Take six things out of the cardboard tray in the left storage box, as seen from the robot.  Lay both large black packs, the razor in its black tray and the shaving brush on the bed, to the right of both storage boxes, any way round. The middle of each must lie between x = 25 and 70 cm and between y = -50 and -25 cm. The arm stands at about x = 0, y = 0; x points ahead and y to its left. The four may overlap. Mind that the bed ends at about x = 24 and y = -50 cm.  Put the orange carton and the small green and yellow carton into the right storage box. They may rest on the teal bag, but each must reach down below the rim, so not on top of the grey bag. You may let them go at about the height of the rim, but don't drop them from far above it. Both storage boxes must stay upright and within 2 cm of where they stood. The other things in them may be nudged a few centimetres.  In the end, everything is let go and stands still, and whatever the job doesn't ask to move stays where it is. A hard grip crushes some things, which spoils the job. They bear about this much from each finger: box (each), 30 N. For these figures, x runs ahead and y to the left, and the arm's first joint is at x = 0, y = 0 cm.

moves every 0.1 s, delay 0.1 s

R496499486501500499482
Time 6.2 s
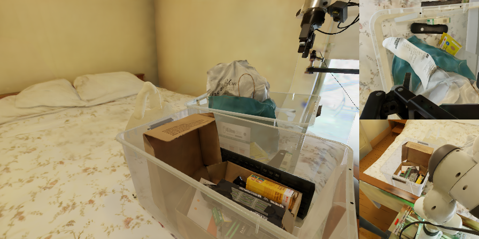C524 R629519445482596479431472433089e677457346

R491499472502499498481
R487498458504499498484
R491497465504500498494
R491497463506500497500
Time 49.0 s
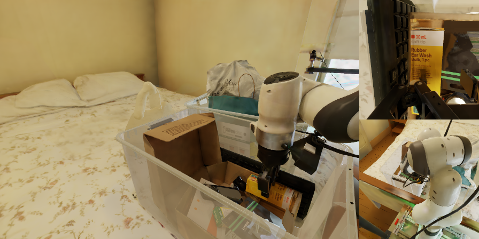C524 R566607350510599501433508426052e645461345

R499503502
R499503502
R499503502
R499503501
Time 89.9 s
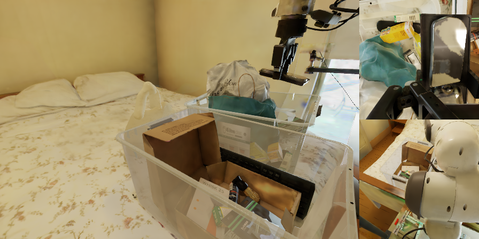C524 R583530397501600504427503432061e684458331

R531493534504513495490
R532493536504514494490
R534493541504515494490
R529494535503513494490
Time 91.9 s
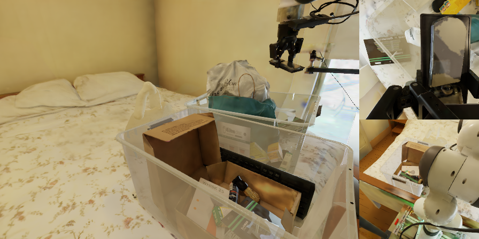C524 R614528449515598510404517478061e672457344

R519503545504510496490
R519503548504511496490
R521503552505511496490
R519503545504510497490
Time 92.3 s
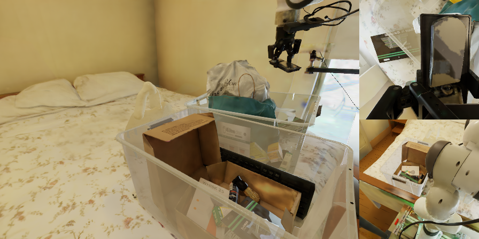C524 R618529460517598510403518487061e668457350

R519505546504510497490
R519506547504511497490
R520507551504511497490
R517507544504510497490
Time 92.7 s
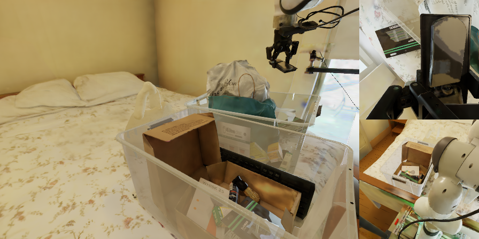C524 R623531472519598510402519496061e664459357

R517511544503510498490
R516514544503511498490
R517517547503512499490
R514514540503510500490
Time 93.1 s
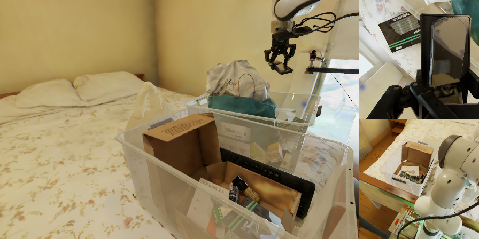C524 R628535483521597510402521504061e660461365

R513519538502511501490
R513522537502511501490
R514526539502512502490
R512522533502510501490
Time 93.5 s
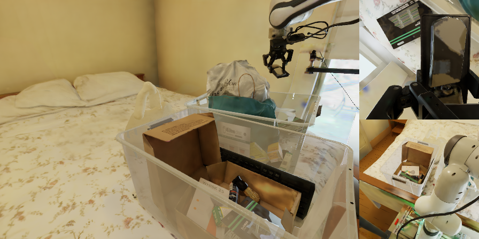C524 R631541493521597510403520512061e657465373

R512526532502511502490
R511529531501511503490
R511533532501512503490
R511527528502510502490
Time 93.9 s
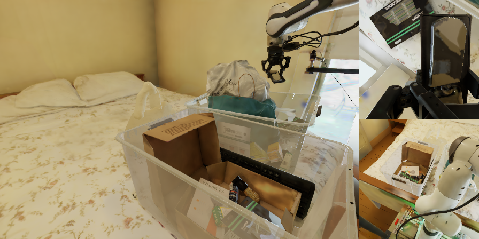C524 R634551500519598508404518520061e654469380

R510530527502510503490
R508532525502511504490
R509536525501511504490
R509527521501509503490
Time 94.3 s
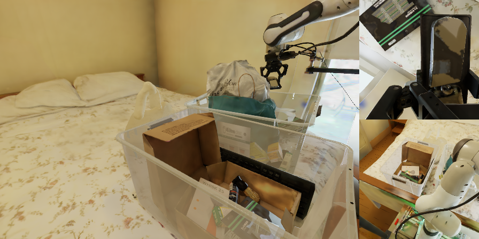C524 R636561506516598506405514528061e653474387

R508530521501509503490
R507532521501510504490
R506535520501511505490
R506540520501511505490
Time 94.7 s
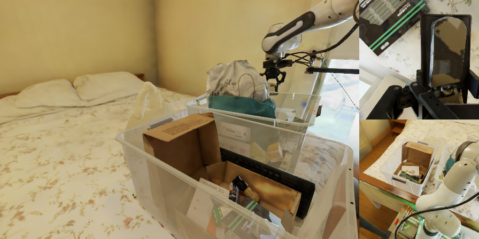C524 R637572511512599504407510534061e652478393

R506543520501511505490
R505540519501510505490
R504540518501510505490
R502541516501510506490
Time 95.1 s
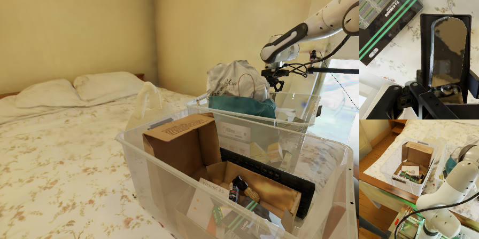C524 R639585514507600503409505542061e651484399

R501532514501509505490
R501534513501509505490
R500536514501509505490
R500530512501508505490
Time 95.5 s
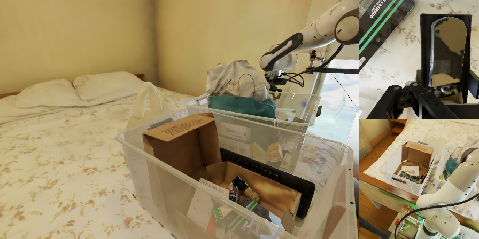C524 R639597517502600502412501548061e651490403

R500533512501508505490
R499535512501509506490
R499525511501507505490
R500525511501507505490
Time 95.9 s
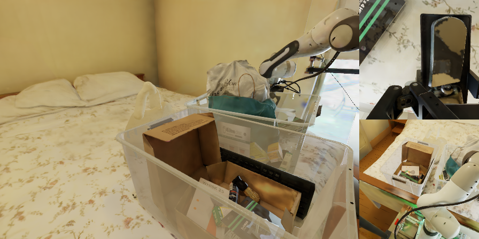C524 R638608518497600502415496553061e652495407

R499522511501507505490
R499522510501507505490
R500515509501505503490
R500514509501505503490
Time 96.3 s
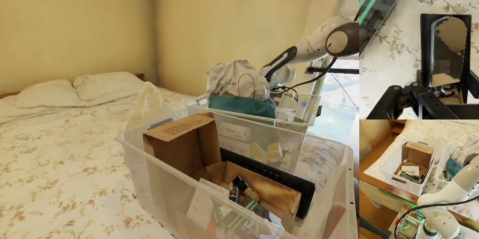C524 R638616519492600501418493557061e653499410

R499511509501504503490
R499510508501504503490
R500510508501504502490
R501509508501504502490
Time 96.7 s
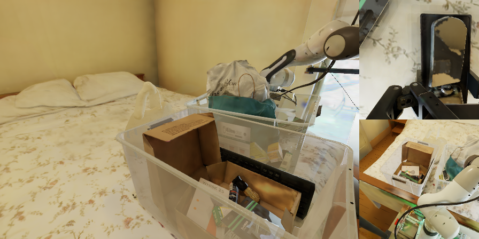C524 R637620520490599501419491558061e653502412

R501509508501504502490
R501508508501504502490
R501507507501504502490
R501504507501503502490
